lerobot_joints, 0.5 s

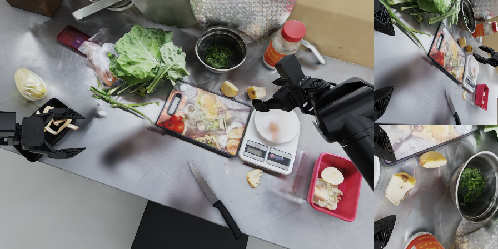R joints -73 -23 77 -65 -42 45 26, 646 -47 57, 38 42 -82, 85 -50 13, 92. L joints -17 103 -74 -86 62 -48 -44, 307 444 111, 41 -71 -57, -89 -44 -9, 88. Camera 234 96 771, 28 9 -95, 32 -95 0
{"right_j1.pos": -73.4, "right_j2.pos": -22.8, "right_j3.pos": 77.1, "right_j4.pos": -65.2, "right_j5.pos": -42.4, "right_j6.pos": 45.1, "right_j7.pos": 26.0, "right_grip.pos": 100, "left_j1.pos": -17.0, "left_j2.pos": 103.1, "left_j3.pos": -74.0, "left_j4.pos": -86.1, "left_j5.pos": 61.5, "left_j6.pos": -47.6, "left_j7.pos": -44.1, "left_grip.pos": 95}

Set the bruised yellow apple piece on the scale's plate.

{"right_j1.pos": -72.8, "right_j2.pos": -20.8, "right_j3.pos": 76.8, "right_j4.pos": -62.0, "right_j5.pos": -42.2, "right_j6.pos": 44.4, "right_j7.pos": 25.0, "right_grip.pos": 100, "left_j1.pos": -17.0, "left_j2.pos": 103.1, "left_j3.pos": -74.0, "left_j4.pos": -86.1, "left_j5.pos": 61.5, "left_j6.pos": -47.6, "left_j7.pos": -44.1, "left_grip.pos": 95}
